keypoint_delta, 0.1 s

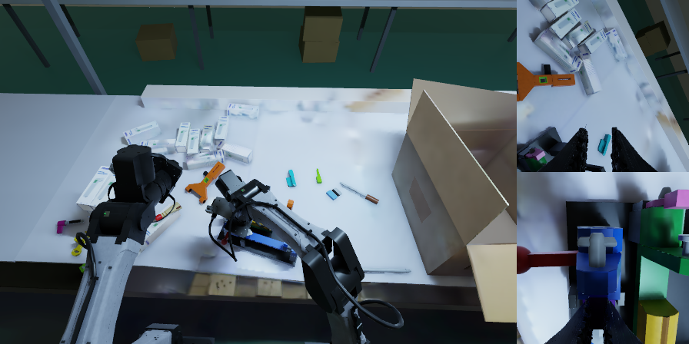R -68 755 387, -18 97 18, 34 -11 93, 9. L -220 511 428, 4 48 88, 55 -74 39, 18. Camera 872, -1 78 62, 100 1 0

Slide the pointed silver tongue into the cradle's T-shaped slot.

R503500514495499486488505469 L500500500497503498502496502
